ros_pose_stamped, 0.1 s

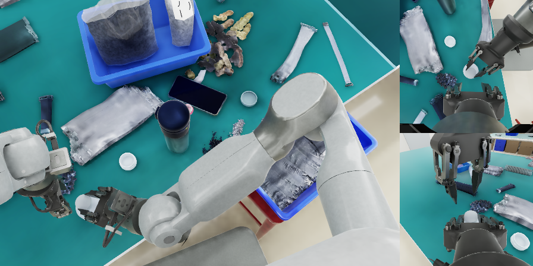R 421 198 100, 49 59 -64, 77 -64 0, 39. L 421 222 164, 0 1 -100, -100 0 0, 59. Camera 118 4 1064, 36 -14 -92, -37 -93 0
right_pose: {position: {x: 0.4207, y: 0.1976, z: 0.0996}, orientation: {x: -0.820, y: -0.385, z: -0.385, w: 0.178}}
right_gripper: {position: 0.0390}
left_pose: {position: {x: 0.4214, y: 0.2216, z: 0.1638}, orientation: {x: -0.707, y: 0.707, z: 0.001, w: 0.003}}
left_gripper: {position: 0.0589}

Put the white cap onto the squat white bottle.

right_pose: {position: {x: 0.4193, y: 0.1972, z: 0.0928}, orientation: {x: -0.821, y: -0.384, z: -0.383, w: 0.178}}
right_gripper: {position: 0.0000}
left_pose: {position: {x: 0.4213, y: 0.2216, z: 0.1638}, orientation: {x: -0.707, y: 0.708, z: 0.001, w: 0.003}}
left_gripper: {position: 0.0578}
